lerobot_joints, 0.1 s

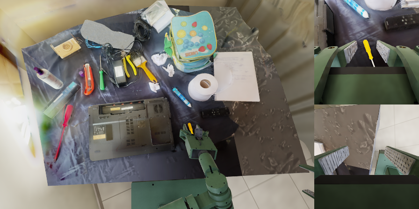R joints 125 -102 82 129 -17 -149 -98, 307 -439 130, 27 0 -96, -96 -9 -26, 85. L joints -114 -128 154 -49 24 78 -67, 530 -55 23, 56 -5 -83, -10 -100 0, 53. Camera 424 139 785, 28 -5 -96, -4 -100 4
{"right_j1.pos": 124.7, "right_j2.pos": -101.8, "right_j3.pos": 82.0, "right_j4.pos": 128.9, "right_j5.pos": -16.9, "right_j6.pos": -148.9, "right_j7.pos": -98.4, "right_grip.pos": 100, "left_j1.pos": -113.8, "left_j2.pos": -128.0, "left_j3.pos": 154.5, "left_j4.pos": -48.5, "left_j5.pos": 24.2, "left_j6.pos": 77.9, "left_j7.pos": -67.4, "left_grip.pos": 62}

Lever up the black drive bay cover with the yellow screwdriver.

{"right_j1.pos": 125.2, "right_j2.pos": -103.3, "right_j3.pos": 82.8, "right_j4.pos": 128.5, "right_j5.pos": -20.3, "right_j6.pos": -148.6, "right_j7.pos": -98.9, "right_grip.pos": 100, "left_j1.pos": -113.9, "left_j2.pos": -128.1, "left_j3.pos": 154.4, "left_j4.pos": -47.8, "left_j5.pos": 24.3, "left_j6.pos": 77.2, "left_j7.pos": -67.7, "left_grip.pos": 65}
